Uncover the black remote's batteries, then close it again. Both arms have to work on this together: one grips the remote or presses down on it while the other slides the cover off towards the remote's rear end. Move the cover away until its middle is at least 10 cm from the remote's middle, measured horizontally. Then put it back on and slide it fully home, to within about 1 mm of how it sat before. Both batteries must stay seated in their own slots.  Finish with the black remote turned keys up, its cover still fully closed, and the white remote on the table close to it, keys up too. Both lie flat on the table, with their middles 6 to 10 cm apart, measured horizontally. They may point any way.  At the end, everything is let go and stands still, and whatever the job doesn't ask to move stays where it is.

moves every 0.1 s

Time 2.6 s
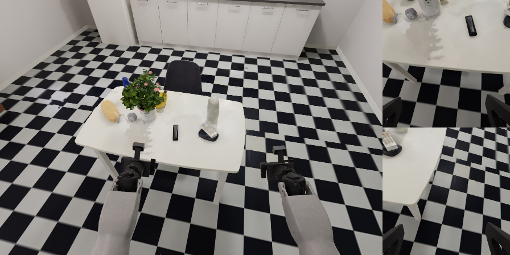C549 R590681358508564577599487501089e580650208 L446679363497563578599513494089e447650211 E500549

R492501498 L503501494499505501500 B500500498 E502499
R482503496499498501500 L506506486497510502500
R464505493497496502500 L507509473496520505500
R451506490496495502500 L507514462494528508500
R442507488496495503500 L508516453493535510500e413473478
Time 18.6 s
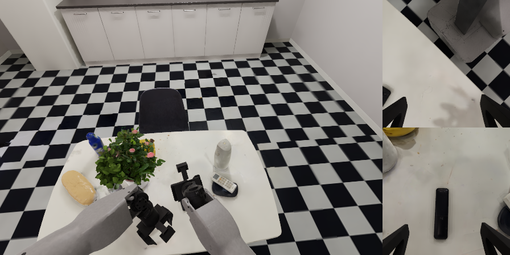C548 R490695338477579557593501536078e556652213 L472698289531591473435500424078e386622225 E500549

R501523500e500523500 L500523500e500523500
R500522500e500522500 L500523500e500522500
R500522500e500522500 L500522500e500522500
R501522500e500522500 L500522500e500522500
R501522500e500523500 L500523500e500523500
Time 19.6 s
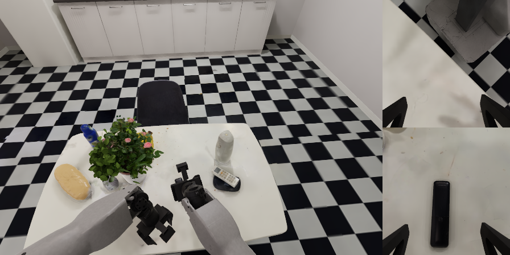C549 R493696341478579557594501535078e559652215 L475699292531591473435500424078e389622227 E500549

R501522500e500523500 L500522500e500523500
R500523500e500523500 L500523500e500523500
R500516501e500517500 L500517500e500517500
R501510501e500510500 L500511500e500510500
R500505500e500506500 L500506499e500506500
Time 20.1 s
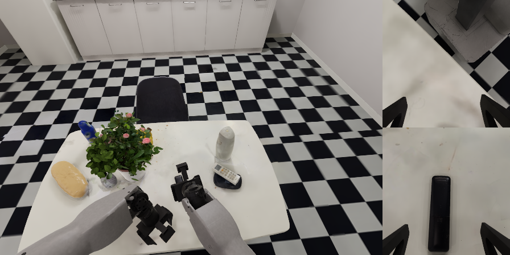C549 R496695342478579556593501536078e562651217 L478697293531591473435499424078e392621229 E500549

R500504500e500505500 L500504500e500505500
R501504500e500506500 L501504500e500506500
R501504500e500507500 L502505499e500507501
R500505501e500507500 L501506499e500506501
R500503501e500505500 L501505500e500505500
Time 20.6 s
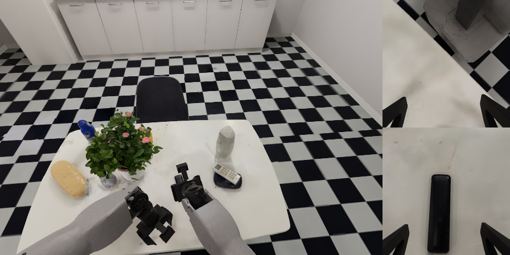C549 R489698341478579557594501535078e554653215 L471700292531591473434499425078e384623228 E500549

R501503500e500506500 L501504500e500505500
R500503500e500506500 L501504500e499506500
R500505500e500506500 L500505500e499506500
R500503501e500505500 L500504500e500505500
R501503501e500505500 L501504500e499505500
R501503501e500506500 L501504499e499506501
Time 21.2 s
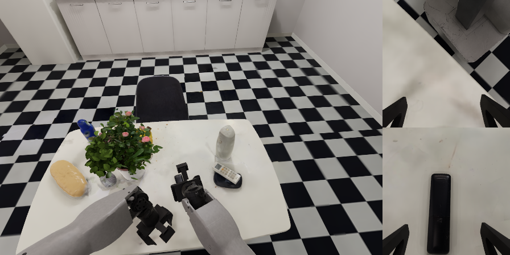C549 R489698341478579557594501535078e554653215 L471700292531591473434499424078e385624228 E500549

R500504500e500507500 L501505500e499506501
R500505500e500507500 L500506500e499506500
R500504500e500505500 L501504500e500505500
R501502500e500504500 L501503499e499504500
Re500504500 L500502500e499503500
Re500504500 Le499503500
Re500504500 Le499503500
Re500504500 L500502500e499503501
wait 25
R497506504500501500494 L499501500
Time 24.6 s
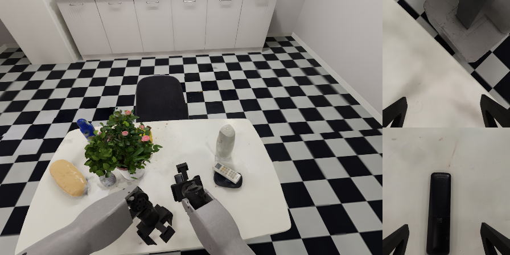C549 R492699340478579557594501535077e557655215 L473702291531591473435499424078e387625227 E500549

R495511507500501500494 L498502501
R490519512500501500488 L496502504500500501496
R487523517500501500491e497499525 L494502506
R488524515500501500491e501499525 L493502506500501500495
R492523513501500500495 L493502507
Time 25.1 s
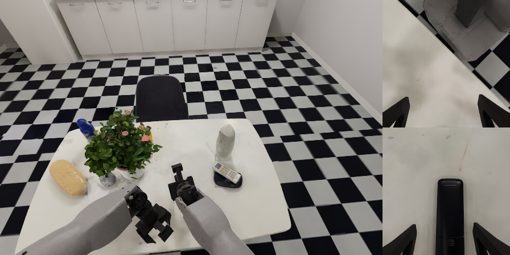C549 R486708345478579557594502534060e555654222 L472703292531591472434499425072e387625227 E500549

R501521509501501499494 L492501507
R502519502 L492501507
R500512498499500500494e508501507 L492501508
R500506500e511502508 L492501508
R501504501 L493501506500501501495
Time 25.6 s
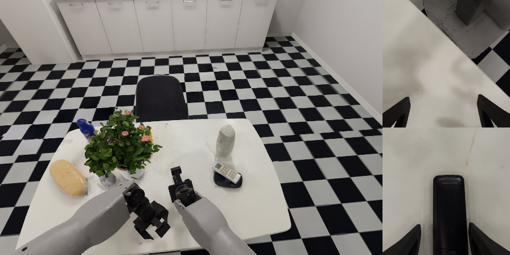C549 R485714345478580556594502534052e556654225 L469703295531591472434499425070e387624228 E500549

R506501505 L495501504500501501495
R503501502500501500460 L496501502
R501502500500500500460e506501503 L497501501
R500502500500500500463e506501503
R501502500500500500464
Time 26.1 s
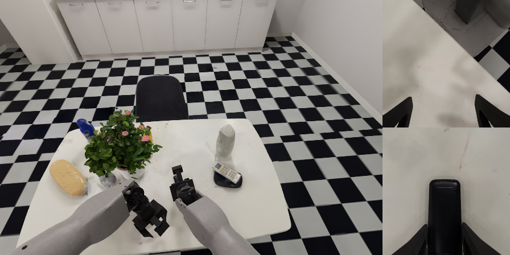C549 R486714346479579557594501533037e558653226 L468703296530591472433499425066e387624229 E500549

R502501501500500500464
R500501500500500500464
R501499498
R504497496
R508494492500497500490
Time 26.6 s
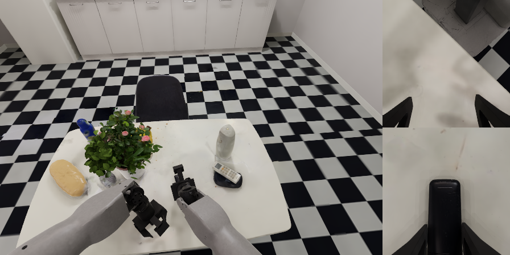C549 R487713346479579558594501534037e560654226 L468703296530591472433499426066e387624229 E500549

R510492489500494500490
R516496486500489500490e545502502
R519500484500486500490e556500507
R524502484500482499490e562496511
R528499489502482498490
